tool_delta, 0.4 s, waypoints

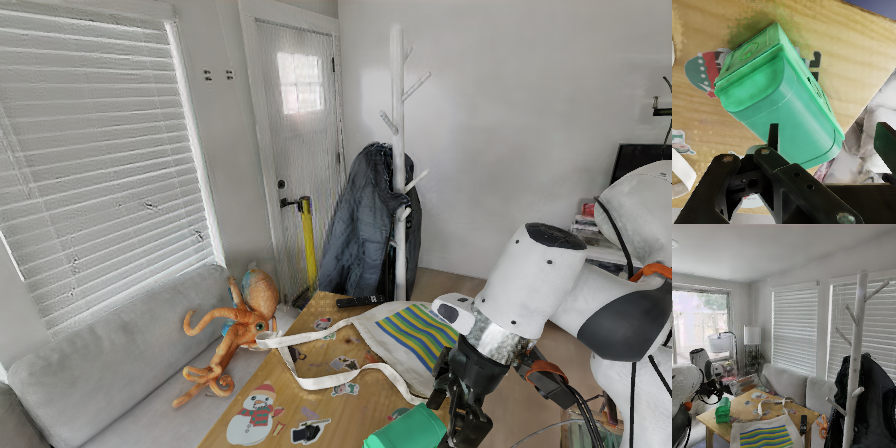R 130 492 356, -38 93 -3, -4 -5 -100, 72. Camera 629, -2 37 93, 100 6 0

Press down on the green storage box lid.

R477479513497527468507
